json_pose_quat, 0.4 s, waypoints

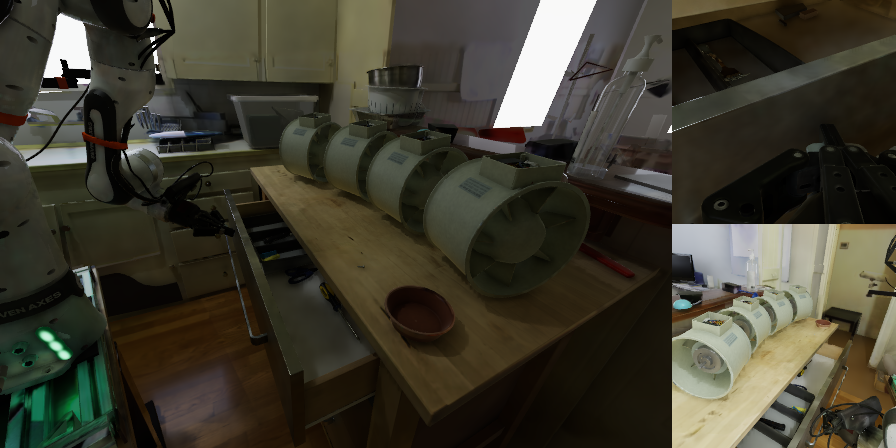R 382 135 -78, 65 -66 -38, -72 -70 -2, 0. Camera 141 -597 321, 60 66 -45, 75 -66 3
{"arm": {"position": [0.382, 0.135, -0.078], "rotation": [0.209, 0.764, -0.327, 0.515], "gripper": 0.000}}

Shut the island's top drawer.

{"arm": {"position": [0.443, 0.119, -0.084], "rotation": [0.207, 0.776, -0.317, 0.504]}}
